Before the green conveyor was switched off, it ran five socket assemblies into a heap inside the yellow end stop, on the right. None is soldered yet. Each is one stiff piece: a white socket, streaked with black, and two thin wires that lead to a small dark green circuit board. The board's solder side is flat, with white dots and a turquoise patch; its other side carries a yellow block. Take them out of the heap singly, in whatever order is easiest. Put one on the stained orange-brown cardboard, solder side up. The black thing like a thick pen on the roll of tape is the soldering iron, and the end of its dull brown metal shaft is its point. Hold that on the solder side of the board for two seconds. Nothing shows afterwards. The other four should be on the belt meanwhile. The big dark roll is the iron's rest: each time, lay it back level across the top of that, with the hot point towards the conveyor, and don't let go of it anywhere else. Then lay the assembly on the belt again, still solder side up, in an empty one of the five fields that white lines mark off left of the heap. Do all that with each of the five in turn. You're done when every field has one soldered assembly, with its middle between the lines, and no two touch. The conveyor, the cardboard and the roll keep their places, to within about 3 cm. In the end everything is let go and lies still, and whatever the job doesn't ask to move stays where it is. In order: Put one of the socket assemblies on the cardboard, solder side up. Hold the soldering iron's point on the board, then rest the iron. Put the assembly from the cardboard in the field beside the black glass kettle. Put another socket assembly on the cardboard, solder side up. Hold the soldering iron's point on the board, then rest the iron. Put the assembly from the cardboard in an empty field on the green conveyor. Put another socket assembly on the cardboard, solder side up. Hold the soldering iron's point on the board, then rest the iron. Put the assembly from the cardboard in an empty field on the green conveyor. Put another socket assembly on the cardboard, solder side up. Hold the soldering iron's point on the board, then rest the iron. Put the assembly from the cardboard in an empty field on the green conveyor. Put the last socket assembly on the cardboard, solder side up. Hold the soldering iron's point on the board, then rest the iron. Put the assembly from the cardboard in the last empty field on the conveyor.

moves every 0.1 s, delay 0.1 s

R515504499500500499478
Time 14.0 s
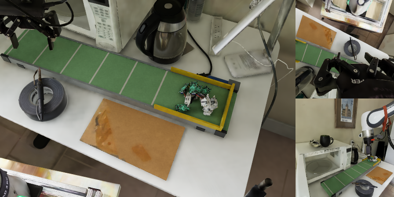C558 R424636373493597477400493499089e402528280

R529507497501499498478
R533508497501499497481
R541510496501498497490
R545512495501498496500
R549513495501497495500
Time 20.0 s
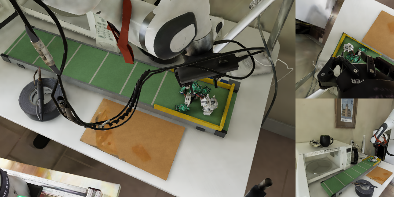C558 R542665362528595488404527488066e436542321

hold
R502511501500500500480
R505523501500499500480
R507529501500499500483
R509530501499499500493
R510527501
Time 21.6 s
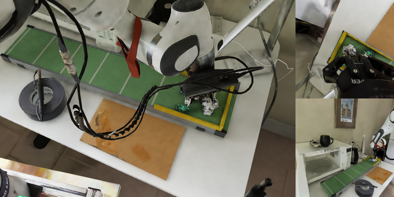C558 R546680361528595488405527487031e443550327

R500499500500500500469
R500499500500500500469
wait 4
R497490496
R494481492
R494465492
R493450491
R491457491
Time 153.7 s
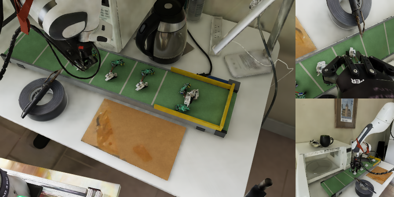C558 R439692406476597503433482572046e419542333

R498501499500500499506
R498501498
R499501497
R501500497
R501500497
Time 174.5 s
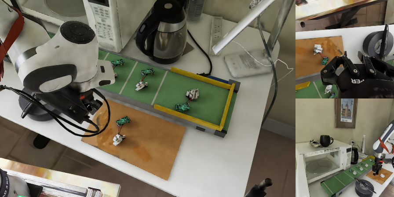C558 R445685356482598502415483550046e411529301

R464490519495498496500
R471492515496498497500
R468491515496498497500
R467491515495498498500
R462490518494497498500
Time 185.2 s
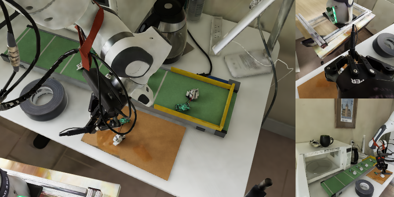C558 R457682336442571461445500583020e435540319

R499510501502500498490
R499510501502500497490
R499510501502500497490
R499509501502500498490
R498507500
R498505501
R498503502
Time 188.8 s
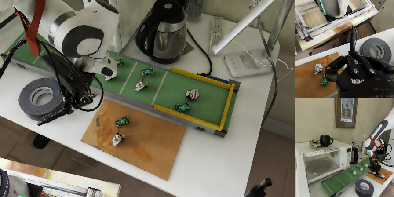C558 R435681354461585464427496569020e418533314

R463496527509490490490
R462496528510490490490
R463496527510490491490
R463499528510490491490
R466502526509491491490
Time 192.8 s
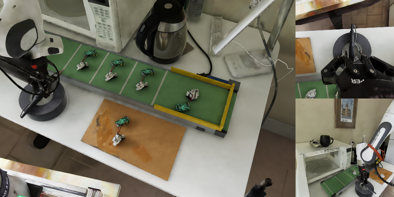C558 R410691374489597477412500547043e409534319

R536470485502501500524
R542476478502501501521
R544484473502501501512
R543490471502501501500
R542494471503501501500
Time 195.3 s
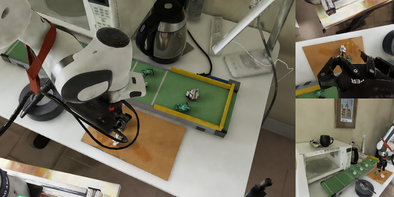C558 R470686341486599491419494558066e420531303

R519502497
R518502498503500500500
R517502498
R516502498
R515502499
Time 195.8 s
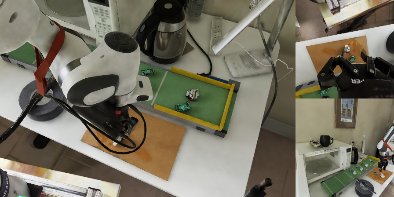C558 R474686339486599491419494558066e421531303

R515502500503501500500
R512501501
R509501502
R507501503
R506501504
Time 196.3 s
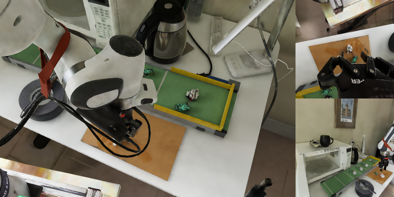C558 R477686338486599492419494559066e422531304

R506501504
R506501503
R504501502
R502501502
R499501502
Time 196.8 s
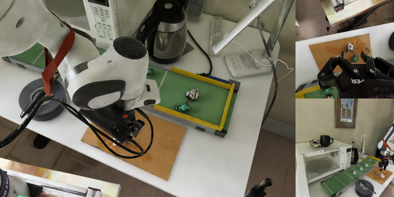C558 R479686338486599494419492559066e423532304

R498500502
R498500502
hold
hold
hold
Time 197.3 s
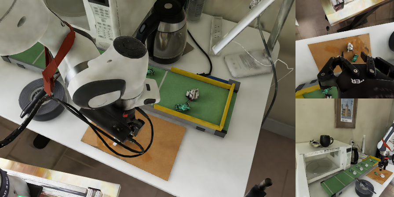C558 R478687339486599494419492558066e424532305

hold
R498514499500501500485
R497529499500501501485
R496529499499500501488
R495533498
R496533501
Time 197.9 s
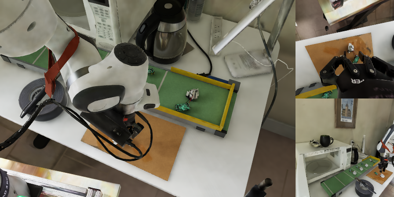C558 R478693338486599494420492560051e427534309

R497529503
R497527503
R497518499
R497511496
R499505497501499500460
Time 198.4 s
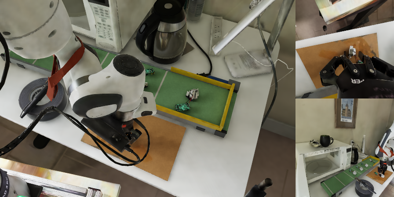C558 R476702338486599493420493559051e433538316

R499501499501499500460
R499500499501499501460
R498499499501499501461
R498500499501499501469
R498500500501500501469
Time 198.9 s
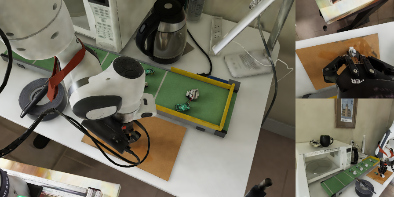C558 R476702337486599493420493559031e433539316

R498499500501500501469
R498499500
R498499500
R498499500
R498499500
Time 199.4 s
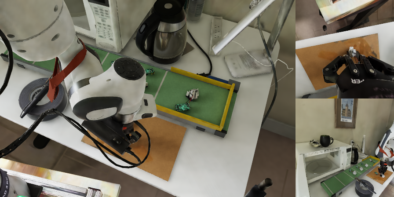C558 R476702337486599494420492559031e433538315

R492483497
R485466494
R477459503
R471456514500502500490
R466458524
R472470518
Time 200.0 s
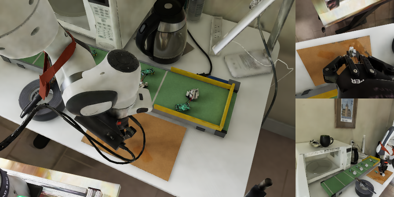C558 R471693340485599495420490559031e426534309

R473478521499502500490
R473485524499503501490
R470487531499503501490
R476490526499503501490
R474490529499504501490
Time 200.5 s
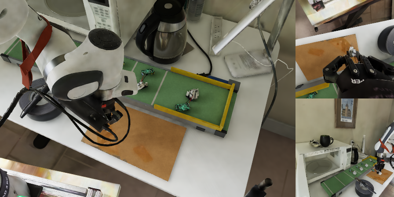C558 R461688350484599496421490560031e419531306

R474489531499504501490
R471488537500504501490
R477489531500504501490
R476488532500504502490
R475488533499504502490
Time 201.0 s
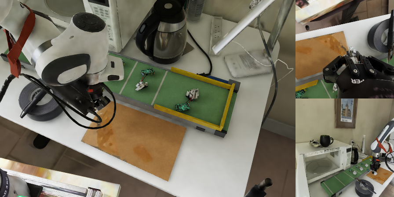C558 R452686361484599497422489561031e416531307

R472487538499505502490
R477489532499504501490
R476490533500504501490
R475491534499504502490
R471490538499505502490
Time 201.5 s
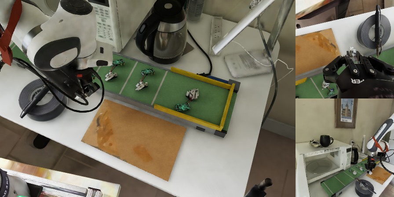C558 R444683372483599499424488563031e413531309

R477492531499504502490
R476493532499504502490
R475495534499504502490
R472495539498504502490
R477497532498504502490
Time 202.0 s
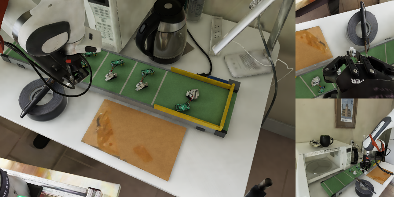C558 R435680384482598501425486565031e412531311

R475497533498504502490
R474497535498504502490
R471495539498504502490
R476497532498504502490
R475497533498504502490
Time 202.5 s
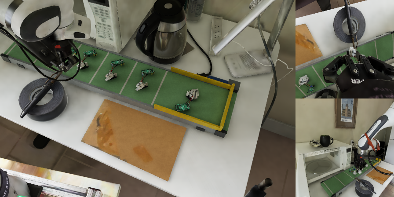C558 R426678395481598502427485566031e411532315

R474498535498504502490
R471498539498505502490
R476499532498504502490
R476509532497504502490
R477517531497504502490
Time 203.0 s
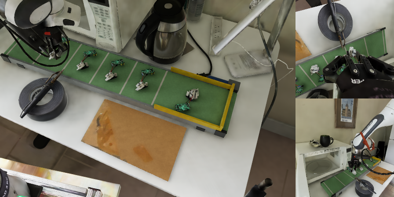C558 R418676406480598503429483568031e410534320

R477522532497504502490
R480521528498504502490
R486524523499504501490
R492525517499504501490
R495524513499504500490
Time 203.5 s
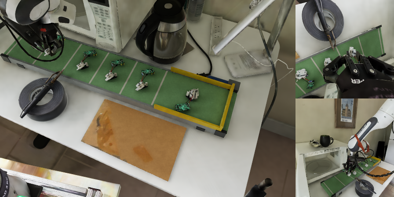C558 R412683413478597502430482569031e412538328

R496522511500503500490
R496519511
R496516509
R497514508
R498514507
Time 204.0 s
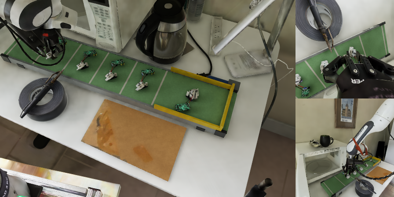C558 R411688415477597502432482571031e413541333

R498514507
R498513507
R498510507
R498507507
R498505506
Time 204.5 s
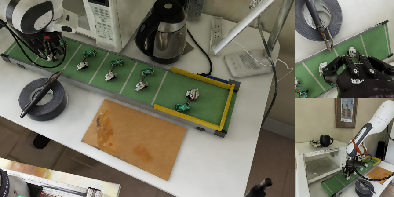C558 R411691415477597502432482571031e413543335

R498504506
R498504505500500499521
R499503503500501499521
R501502501499501499521
R502501500499501500514
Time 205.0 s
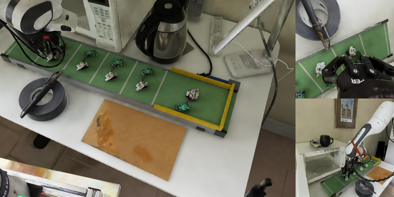C558 R410692417478597503432482571047e413543336

R502500499499501500506
hold
R500500498
R499499498
R499499498
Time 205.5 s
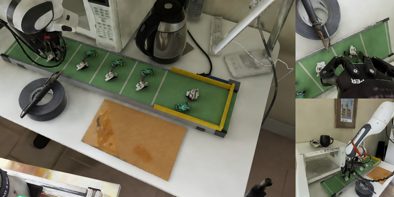C558 R411692417478597503432482571052e413544337

R499499498
R499499498
R499499498
hold
hold
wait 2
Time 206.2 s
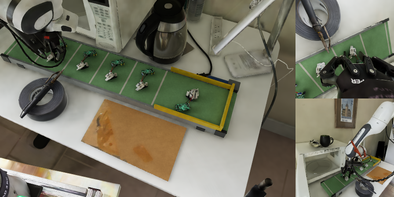C558 R411692416477597502432483572052e413543336

hold
R508485498
R515471496
R529468491500501499514
R539469487500502499514
R546475482500502498511
R535485482
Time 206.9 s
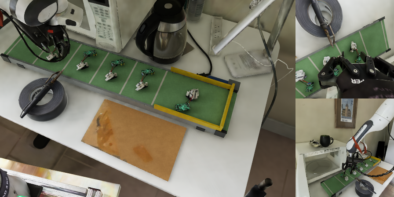C558 R419684416477597503435483574066e414540331

R535492479
R536496478500499499500
R542497477500500498500
R534498481
R536497481
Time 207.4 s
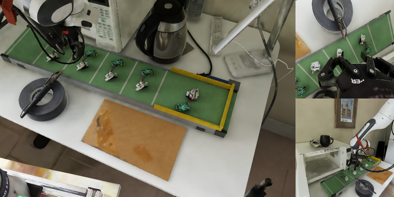C558 R433682411478598503438484577066e416539328

R537497480500499499500
R542496478500499499500
R534496482
R536496482500499498500
R537496483500499498500
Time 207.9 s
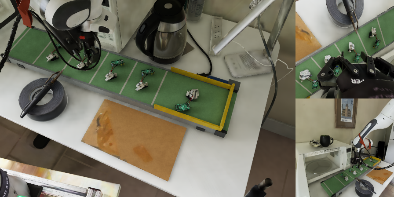C558 R446682405479598504440484578066e419538326

R542496482500500498500
R534497486
R536497486
R539497485500499499500
R544497484
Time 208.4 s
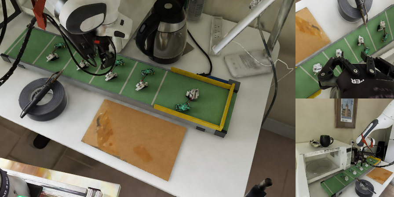C558 R459680400480598504442485580066e422538324

R536499487500499499500
R537500487500499499500
R539502486500499499500
R545503485500500499500
R537504488
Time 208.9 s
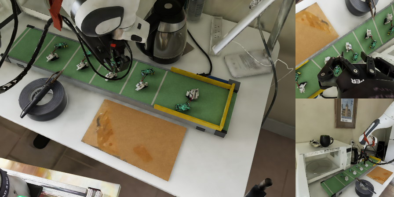C558 R472678395481598506445485582066e425539323

R539505487
R541505487499499499500
R546505486
R537505489499499498500
R539505488
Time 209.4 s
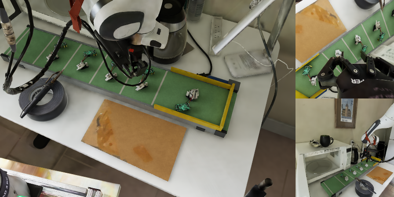C558 R486678390482598506448485584066e430540323

R541505487499499499500
R546504485499499499500
R538505488
R540505487499499499500
R542506487499499499500
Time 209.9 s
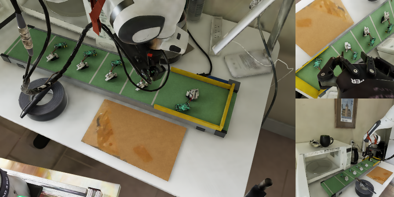C558 R499677385483598507450486585066e434542323

R547506485499500499500
R538506488
R540506487
R542506487499499499500
R547506485499499499500
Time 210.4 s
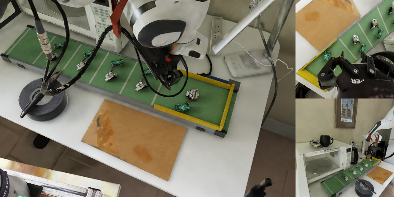C558 R512676381484598507453486587066e439545324

R538507488
R540507487499499499500
R539507488
R539507488499499499500
R537507488
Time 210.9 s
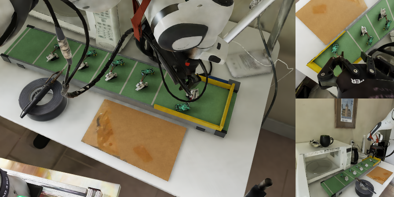C558 R525676376485599507455487588066e444549325

R528508491
R524508492499498500500
R521508494
R520508494499498500500
R518508494
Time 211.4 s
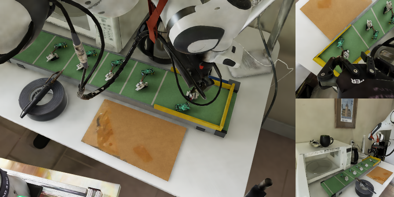C558 R533676374485599507456487589066e448552325

R517508493
R516508493499498499500
R515507493
R515507493
R512507494
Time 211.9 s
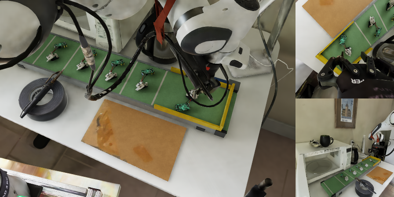C558 R537676373486599506457488590066e450554325

R509508495
R507508495
R506508496
R505508496
R505507496
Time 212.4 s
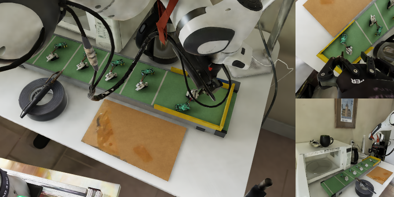C558 R538676373486599506457488589066e451555326

R505507496
R504505497
R502503500
hold
R499499502
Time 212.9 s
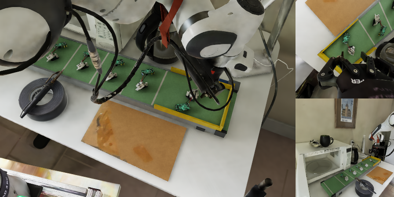C558 R540678371485599505455489589066e452556326

R499498502
hold
hold
hold
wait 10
R497514503495501500486
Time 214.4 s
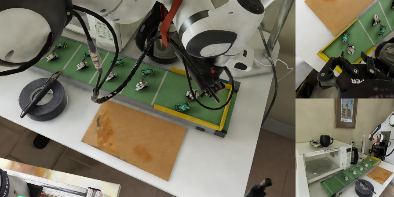C558 R540678372486599505455489588066e452557326

R495528506489502500486
R494539507488501500489
R496547508490501500500
R501544506493500500500
R506538502496500499500
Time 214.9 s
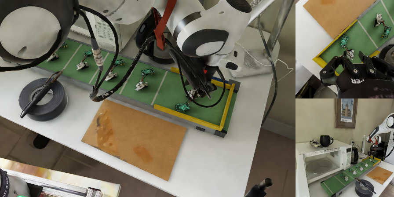C558 R535687373483599496456496590052e453560330

R511525501498500498500
R512515502499500497500
R511508503499500497460
R511505503499500497460
R510506502499500497460
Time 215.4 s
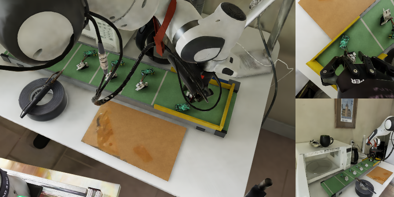C558 R535692373483598495455497589040e455564332

R509506501499500497461
R508507501499500498468
R507507501499500498468
R506507501500500498468
R505507501
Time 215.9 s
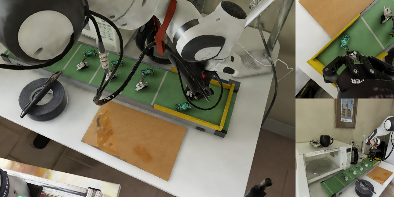C558 R536692373485599494455499590032e455564332

R505507501
R505507501
R505507501
R500489496
R496472492
R480459487500496499490
R461447483500492499490
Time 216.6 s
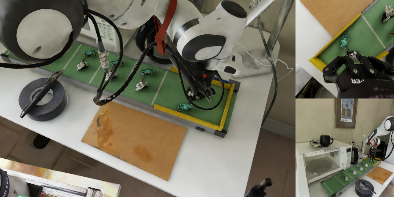C558 R538690372487599493455500589032e452562332

R444455481500490500490
R434467479500489501490
R431481477501489501490
R432492474501489500490
R434497473501489500490
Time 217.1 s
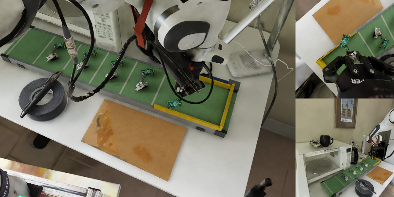C558 R523680368489599490446503584032e443550327

R436497474502489500490
R451494480502491500490
R452493480502491500490
R451493480502490500490
R445495479502490500490
